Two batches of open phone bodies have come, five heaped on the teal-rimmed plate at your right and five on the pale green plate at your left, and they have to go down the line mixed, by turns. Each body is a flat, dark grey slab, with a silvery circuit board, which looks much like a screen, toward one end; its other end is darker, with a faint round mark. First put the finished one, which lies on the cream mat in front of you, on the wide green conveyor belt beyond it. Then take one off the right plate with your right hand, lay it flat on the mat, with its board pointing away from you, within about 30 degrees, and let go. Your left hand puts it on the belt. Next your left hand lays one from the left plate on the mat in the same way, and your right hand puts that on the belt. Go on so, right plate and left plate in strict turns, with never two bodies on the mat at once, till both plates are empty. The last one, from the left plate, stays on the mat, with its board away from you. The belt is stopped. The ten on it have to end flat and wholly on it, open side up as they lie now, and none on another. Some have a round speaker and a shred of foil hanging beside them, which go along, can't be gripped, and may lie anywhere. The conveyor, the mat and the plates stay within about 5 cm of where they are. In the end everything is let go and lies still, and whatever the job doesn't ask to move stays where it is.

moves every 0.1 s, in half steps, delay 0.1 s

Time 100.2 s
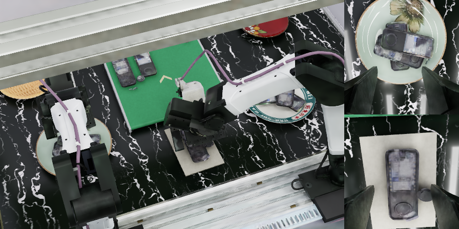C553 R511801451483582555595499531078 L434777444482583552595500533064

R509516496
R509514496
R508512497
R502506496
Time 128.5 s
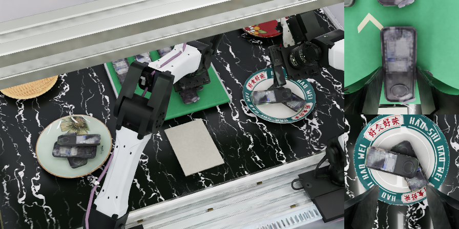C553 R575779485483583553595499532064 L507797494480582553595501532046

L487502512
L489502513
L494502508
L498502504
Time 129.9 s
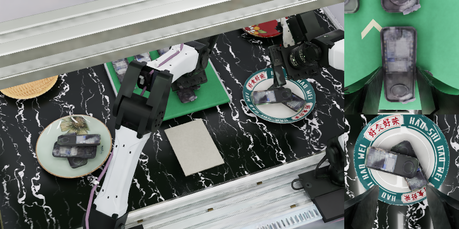C553 R575779485483583553595499532064 L505797496480582554594501533046

L502494501500500500523
L502492501500500500522
L500488500
L499472502
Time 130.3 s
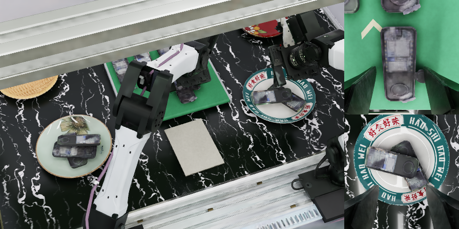C553 R575779485483583553595499532064 L505797496480582554594501533068

L500454500
L491434496497506496500
L481420488496514496500
L449422463486538488500
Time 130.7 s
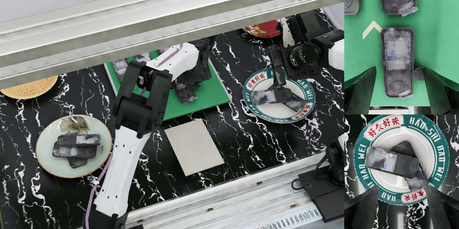C553 R575779485483583553595499532064 L505794495483584552596502529068

L419416448479558483500
L379428424469586478500
L362446413462608477500
L362474395452628480500
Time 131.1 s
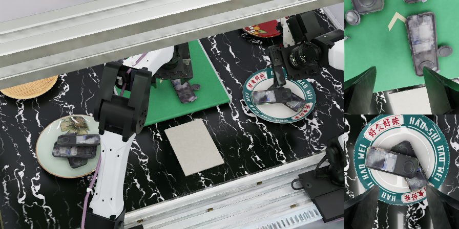C553 R575779485483583553595499532064 L485784488506591542600495498068

L369494377443642485500
L378500363436650493500
L380492364437654496500
L373498360435656505500
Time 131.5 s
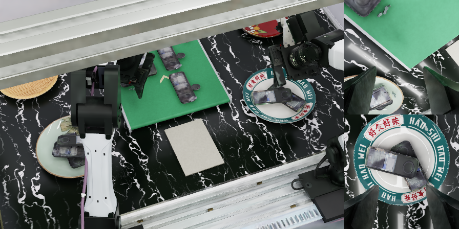C553 R575779485483583553595499532064 L463783475520597510581489443068

L361504350429656512500
L366508357436642517500
L373510374443628521500
L405524403455598518500
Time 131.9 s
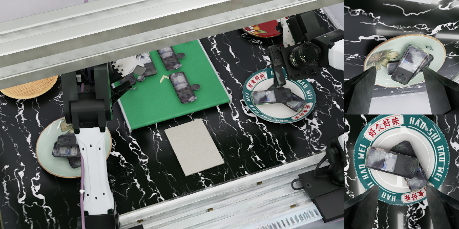C553 R575779485483583553595499532064 L446786462508597479540478411068

L431528423466572514500
L458516454480544508500
L474508476492524503500
L484492487499512502500
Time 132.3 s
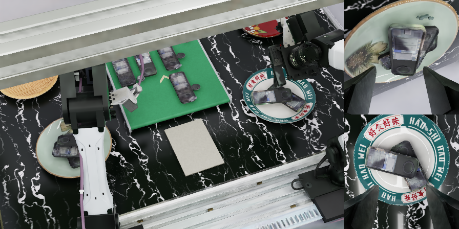C553 R575779485483583553595499532064 L438793454495593465515466407068

L489488486
L492482480
L495480479
L496478478
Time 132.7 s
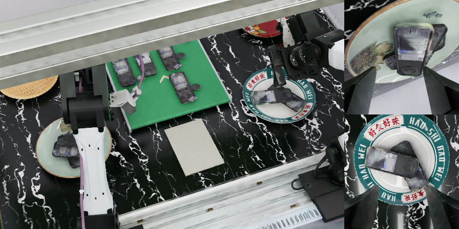C553 R575779485483583553595499532064 L438794455493594467513468406068

L496478476
L496480476
L497484479494498499500
L498492481492500498500
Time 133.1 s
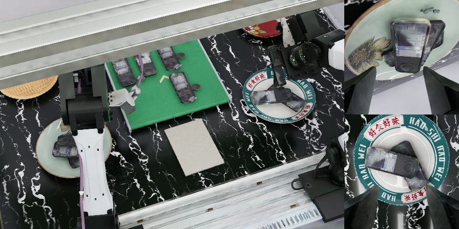C553 R575779485483583553595499532064 L437792454493594467513468406068

L502498487494500499500
L502502492
L502502496
hold
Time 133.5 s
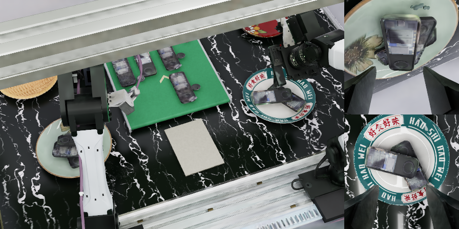C553 R575779485483583553595499532064 L437791452494593465513466407068

hold
hold
hold
L501502503
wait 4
L500508500496500498500
L500514496492500498500
L499520493490500497500
L499526488488500496500
L497532487488500496500
L498538486488500496500
L499540484490500497500
